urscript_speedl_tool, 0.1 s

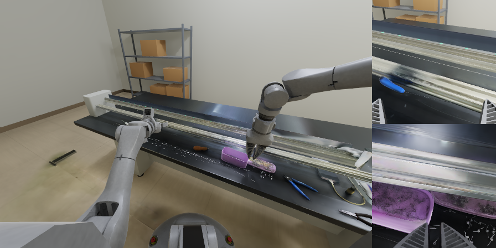R 324 484 509, 5 99 13, 95 -1 -30, 12. L -189 434 754, 1 42 91, 100 0 -1, 119. Base. Camera 574, 0 50 87, 100 1 0

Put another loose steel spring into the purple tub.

speedl(in_tool([-0.082, 0.148, 0.040, 0.04, -0.27, -0.19]), a=5) # right
rq_move(227) # right
speedl(in_tool([0.000, 0.000, 0.000, 0.00, 0.00, 0.00]), a=5) # left
rq_move(3) # left
set_base([0.000, 0.000, 0.00])
